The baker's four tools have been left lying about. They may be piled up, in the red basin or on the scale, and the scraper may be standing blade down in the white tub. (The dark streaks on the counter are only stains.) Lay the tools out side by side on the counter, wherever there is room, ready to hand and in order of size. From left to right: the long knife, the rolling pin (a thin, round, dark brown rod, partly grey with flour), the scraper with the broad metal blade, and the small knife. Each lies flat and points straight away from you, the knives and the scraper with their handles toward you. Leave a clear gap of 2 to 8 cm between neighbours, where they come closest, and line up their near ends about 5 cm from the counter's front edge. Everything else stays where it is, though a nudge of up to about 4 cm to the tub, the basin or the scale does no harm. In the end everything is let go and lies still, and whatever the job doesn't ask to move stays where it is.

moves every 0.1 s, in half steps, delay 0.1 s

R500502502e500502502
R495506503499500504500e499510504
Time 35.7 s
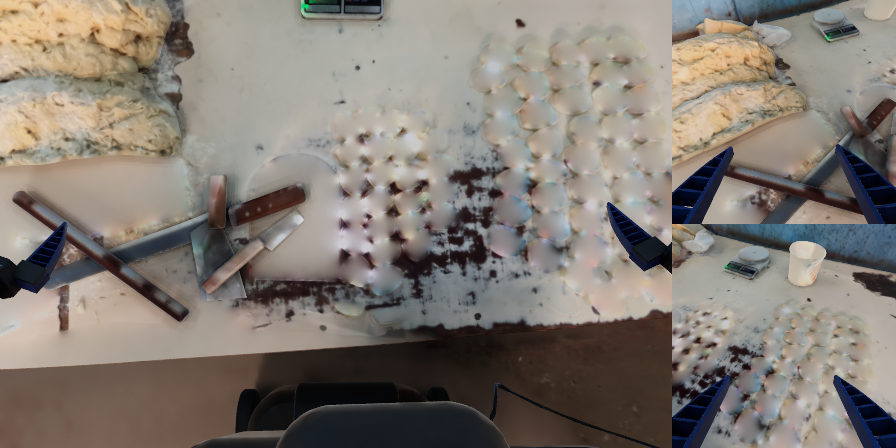C578 R607665294466557574590498543102e626642179 L401667284526556579595502468102e397663177

R491512509501498508500e498520510
R486520514500496510500e497530518
R477526519500494514500e494540523
R466530525501492518500e493548531
R453536531501490520500e488554541
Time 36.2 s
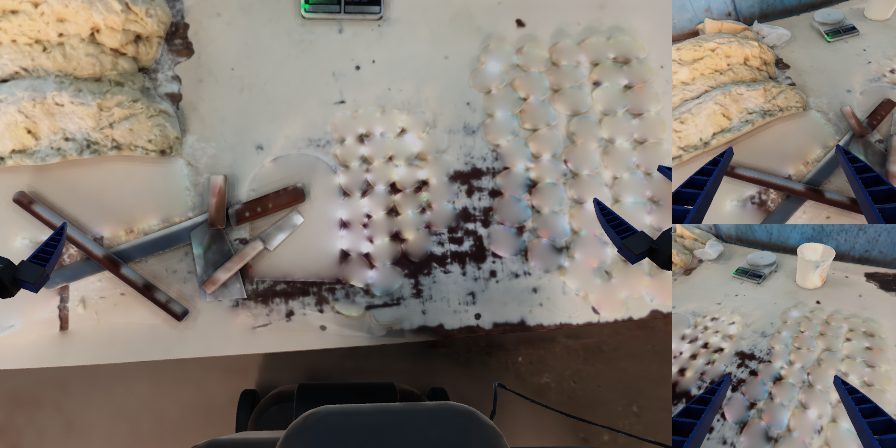C578 R603669297458554573588505546102e625648184 L401667284526556579595502468102e397663177

R436540535499486522500e486558551
R417540540501482522500e480560562
R396538545500478524500e475562571
R372536543498472524500e469558584
R350530542499464522500e463554596
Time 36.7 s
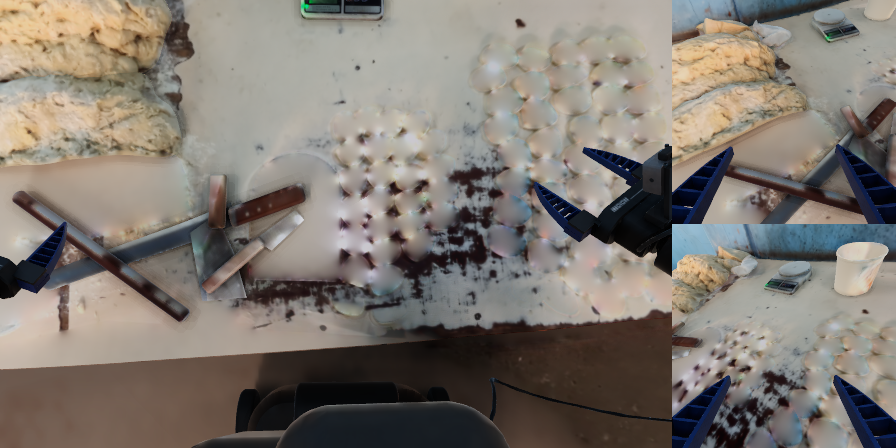C578 R579681307435543563575524561102e619663201 L401667284526556579595502468102e397663177

R331524537501460518500e456546605
R314516526502456516500e449536610
R300508510502450512500e440526614
R292500495503446507500e433512619
R289496478506442499500e427498620
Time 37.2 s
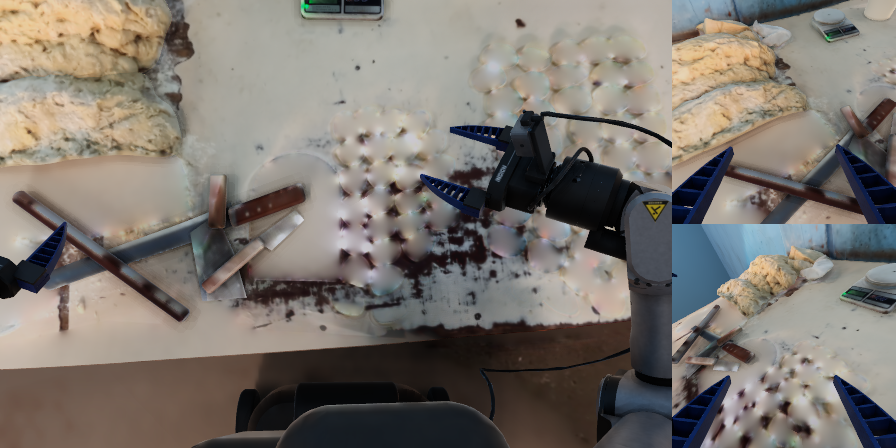C578 R537685312412533535545531584102e607672224 L401667284526556579595502468102e397663177

R296494459509440493500e419484617
R309496441512438488500e414472610
R327504427515438482500e412460602
R348510420517440478500e411448592
R375520418520444473500e411440582
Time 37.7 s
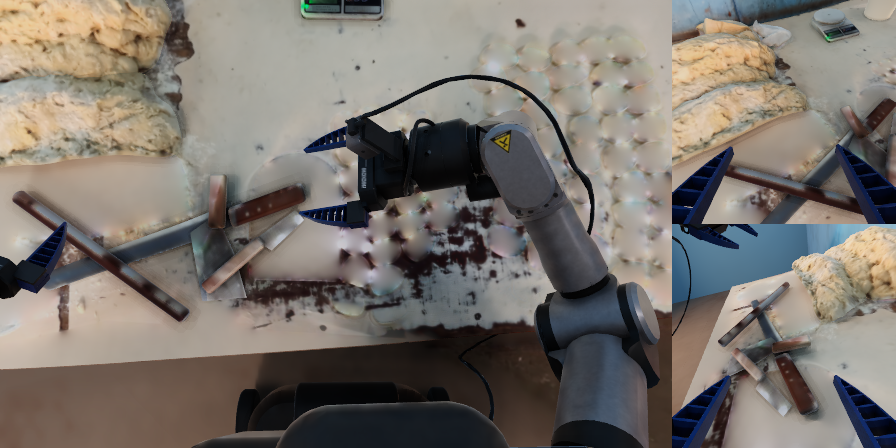C578 R485686296411543485492518598102e584664253 L401667284526556579595502468102e397663177

R401528422523446469500e411434569
R428534430525450465500e410430557
R452538446528456464500e416428546
R471538461530458464500e420428534
R487538478530464464500e425430525
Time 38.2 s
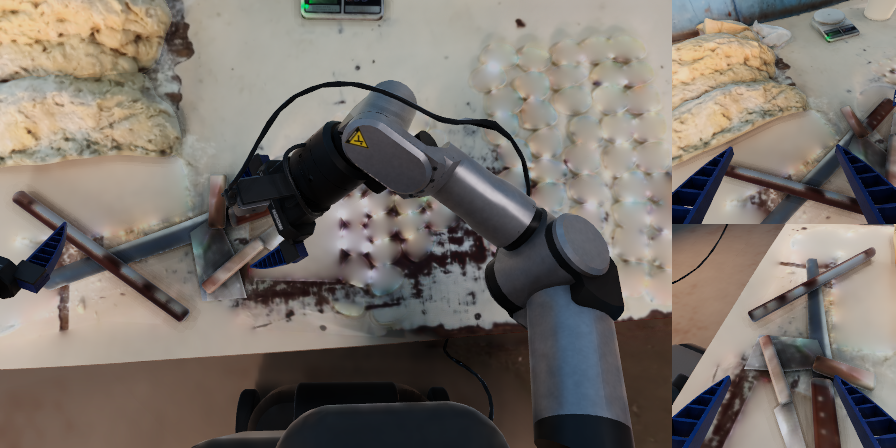C578 R468695280440572465454505589102e564648267 L401667284526556579595502468102e397663177

R499534492529470466500e433434516
R510528503527474468500e440440509
R514520514525478471500e447446504
R515514519522484475500e458456500
R515508519519488481500e468466499
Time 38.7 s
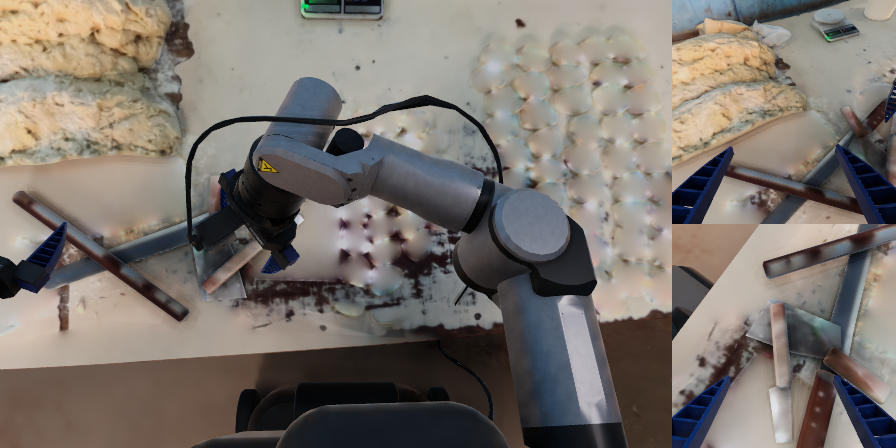C578 R469701280469591474437501577102e550635270 L401667284526556579595502468102e397663177

R512504516514490486500e476474498
R506502511509496491500e484484498
R503502505e494494499
hold
hold
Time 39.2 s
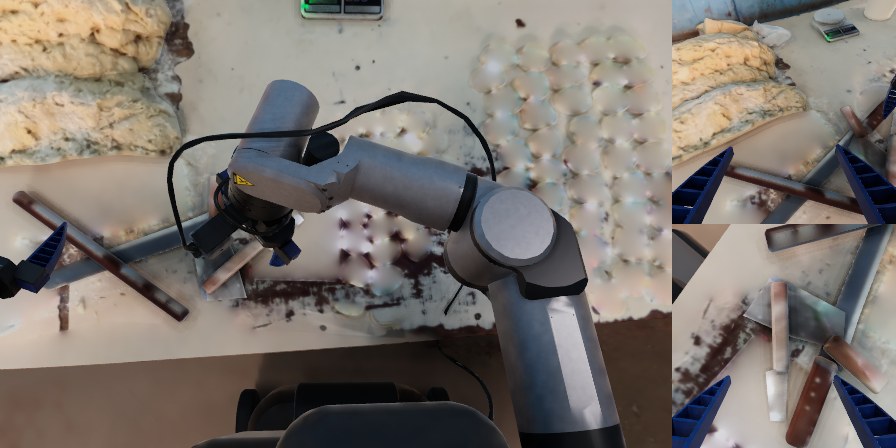C578 R471702282476595479434500575102e546631270 L401667284526556579595502468102e397663177

hold
hold
R498508500500500500460
R496516497498498500460
R491536491498498500465
R490546488498500500484e488500496
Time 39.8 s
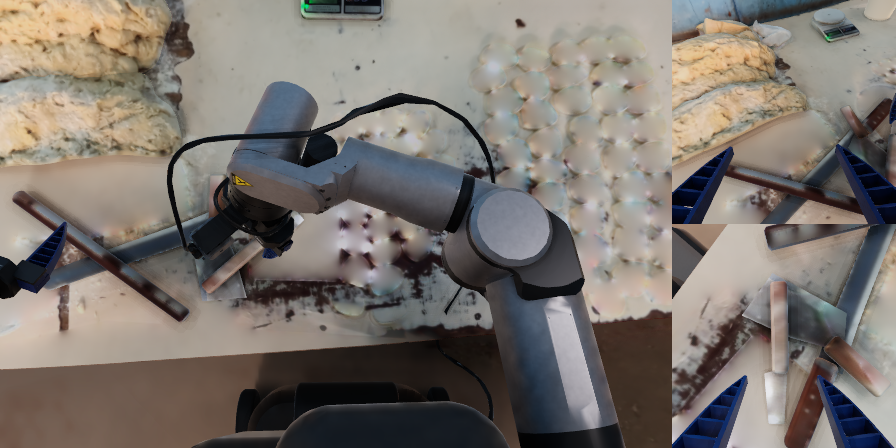C578 R470705282476595479433499574059e545631269 L401667284526556579595502468102e397663177

R494534489498498500494e490490498
R502526500
R496526497
R495526493
R497522493
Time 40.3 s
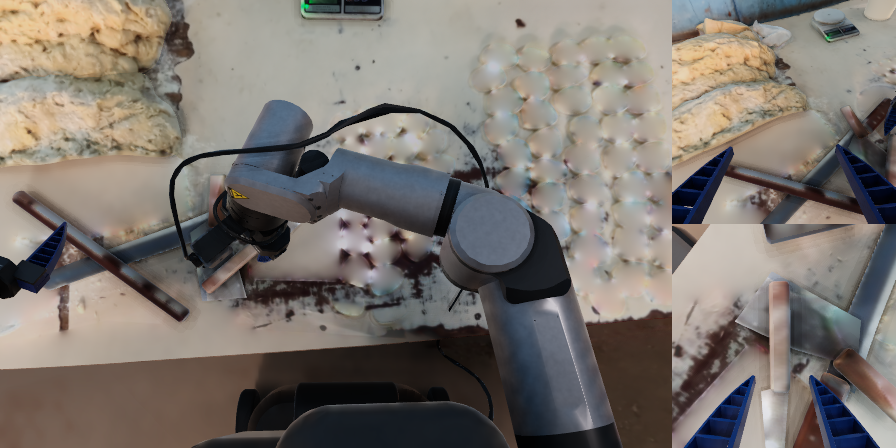C578 R468713280476595478432500574053e543632269 L401667284526556579595502468102e397663177

R497518495
R498514498e490492498
R498512498498498500500e490488498
R502510502
R498510500
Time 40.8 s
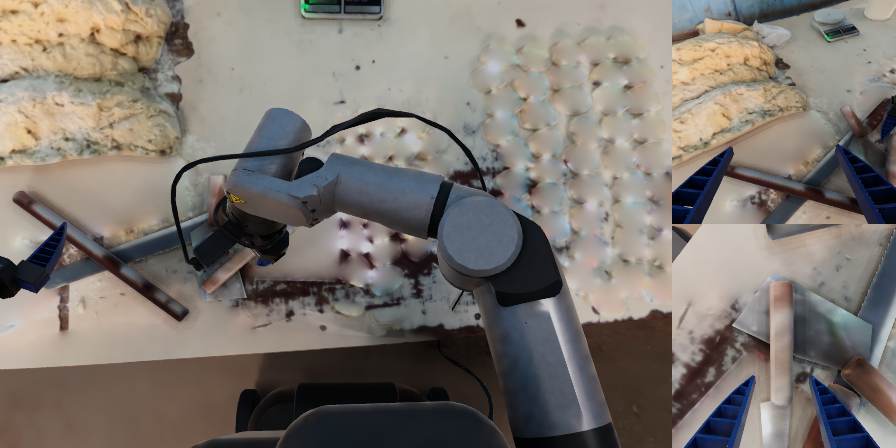C578 R468716279477595477432501573053e541632268 L401667284526556579595502468102e397663177

R496510497
R498508498
R500506500
hold
hold
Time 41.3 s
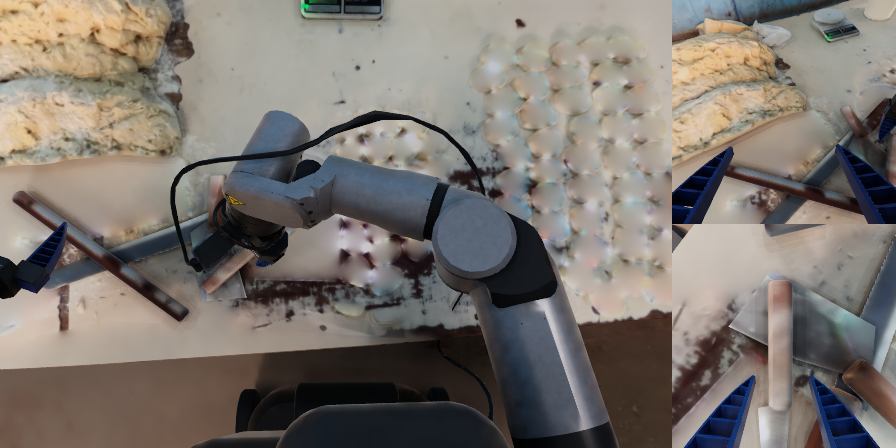C578 R467717279476595477432501573053e540633268 L401667284526556579595502468102e397663177

hold
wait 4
R500500498500500500460
R500500498500500500460
R500500500500500500461
R500500500500500500477
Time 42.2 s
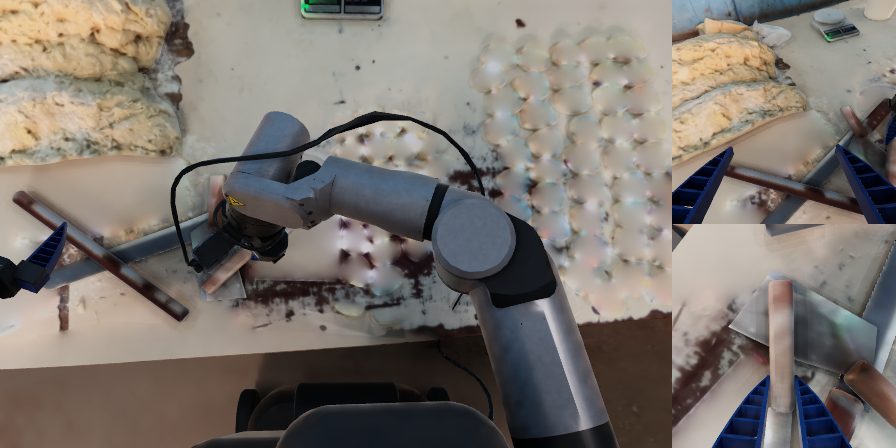C578 R467718279477594477432501573023e540633268 L401667284526556579595502468102e397663177

R500500500500500500478
R500500500500500500478
R500488500
R500476500
R498446500
R498424500
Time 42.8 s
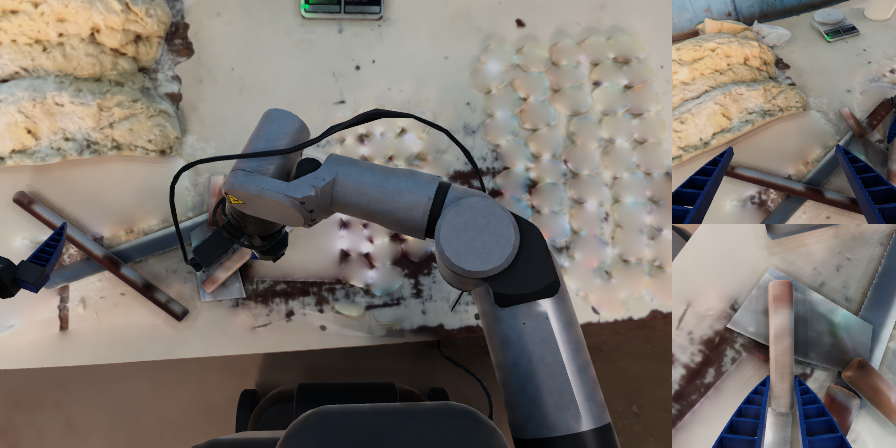C578 R468713279477595477432501573023e541631268 L401667284526556579595502468102e397663177

R498448502
R498482502
hold
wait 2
R514498500500496500490
R528498500500490500490
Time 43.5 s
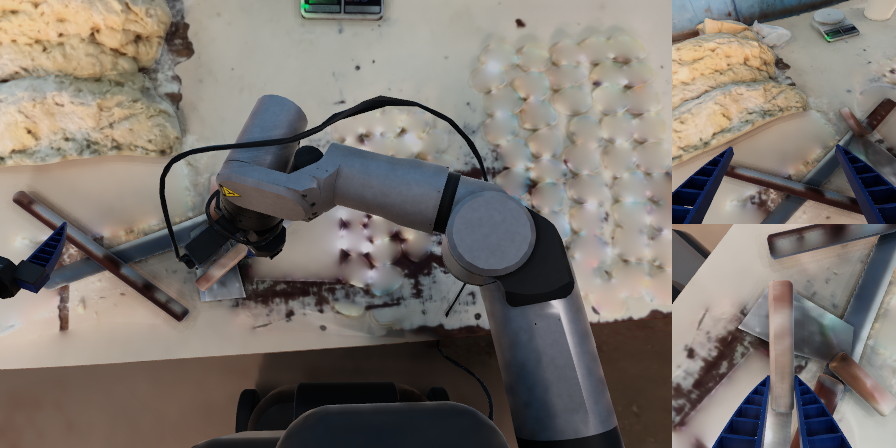C578 R468706279477595477431500573023e543627269 L401667284526556579595502468102e397663177

R553500500500484500490
R567502498500478500490
R562502501500480500490
R562502501500482500490e544478507
R569502500500478498490e548474505
